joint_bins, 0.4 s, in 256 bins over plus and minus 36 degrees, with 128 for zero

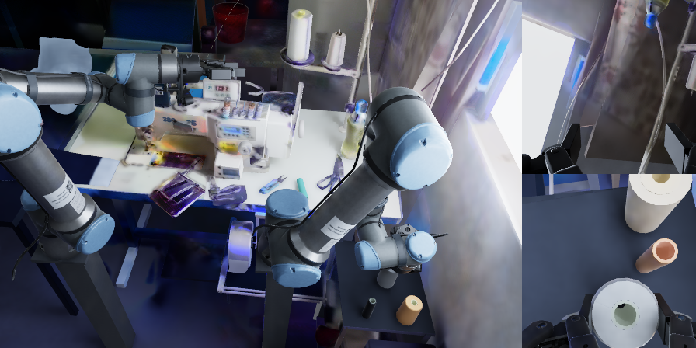R joints -173 -119 -148 2 111 -73, 9 -685 91, 37 -5 -93, -16 -99 -1, 50. L joints -120 -81 -128 17 49 169, 274 -184 632, 31 -94 -16, 89 34 -31, 70. Camera -722 -267 1242, 70 1 -71, 4 -100 2

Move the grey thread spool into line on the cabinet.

115 120 140 130 127 136 27 128 128 128 128 128 128 203
